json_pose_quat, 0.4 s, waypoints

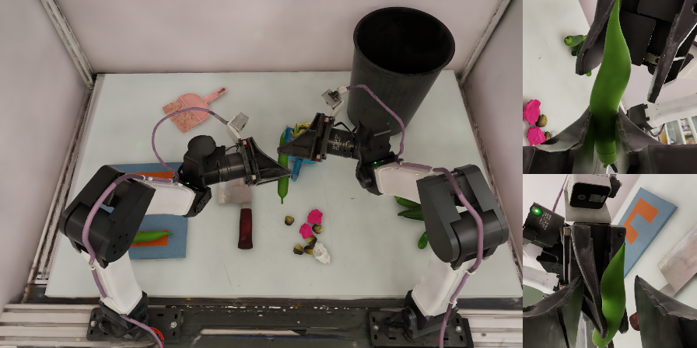R 346 -24 201, 28 96 -5, 50 -19 -84, 46. L 304 -22 171, 30 -95 -6, -35 -17 92, 15. Camera -174 6 968, 51 3 -86, 2 -100 -2
{"right": {"position": [0.346, -0.024, 0.201], "rotation": [0.629, -0.718, -0.102, -0.282], "gripper": 0.046}, "left": {"position": [0.304, -0.022, 0.171], "rotation": [0.644, 0.728, -0.032, 0.232], "gripper": 0.015}}

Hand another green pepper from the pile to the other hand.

{"right": {"position": [0.336, -0.060, 0.197], "rotation": [0.599, -0.736, -0.162, -0.269]}, "left": {"position": [0.292, 0.020, 0.172], "rotation": [0.615, 0.750, -0.092, 0.225], "gripper": 0.000}}
